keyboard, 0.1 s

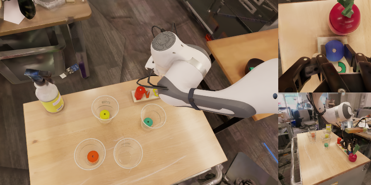R 274 675 391, 41 91 10, 25 0 -97, 36. Camera 704, 15 87 46, 99 -17 0

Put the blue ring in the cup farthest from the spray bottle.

> d1 r3 s1 x36
